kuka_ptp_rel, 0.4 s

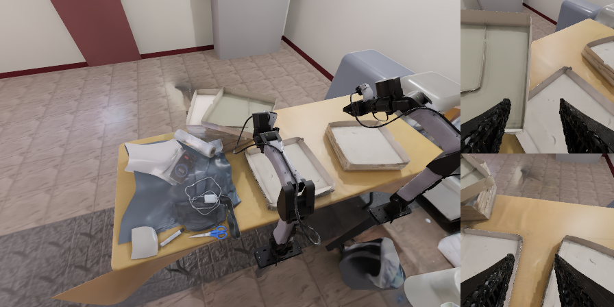R joints 15 94 111 -58 5 5, 428 -210 355, 75 11 -65, 13 -99 -1, 52. L joints -4 96 92 -34 29 19, 464 196 290, 65 -54 -54, -62 -78 3, 64. Camera -122 567 950, 60 -18 -78, -30 -95 0

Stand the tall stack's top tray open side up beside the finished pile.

R: PTP_REL {A1 0.12, A2 0.29, A3 0.21, A4 -0.21, A5 0.35, A6 0.52}
L: PTP_REL {A1 0.08, A2 0.02, A3 0.02, A4 -0.11, A5 0.17, A6 0.20}
L: GRIP(64.3)
